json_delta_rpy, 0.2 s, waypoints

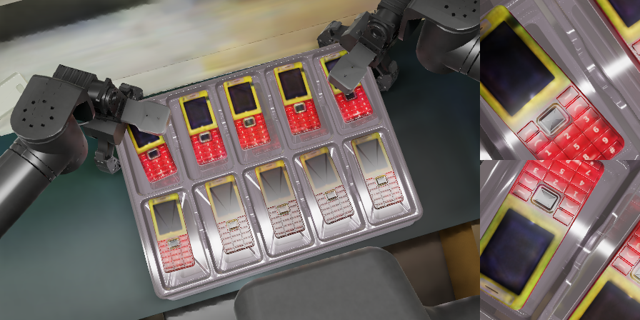R 445 -264 -4, -3 4 -100, 81 58 0, 107. L 439 193 -8, -2 -3 -100, -83 55 -1, 108. Camera 157 47 1007, 17 -5 -98, -28 -96 0

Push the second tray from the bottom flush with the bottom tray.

{"right": {"position": {"x": -1.4, "y": 10.0, "z": 3.1}, "rotation": {"roll": 0.8, "pitch": 0.0, "yaw": 1.0}, "grip": 1.00}, "left": {"position": {"x": -10.3, "y": -0.3, "z": -1.4}, "rotation": {"roll": -0.4, "pitch": 0.9, "yaw": -0.5}}}
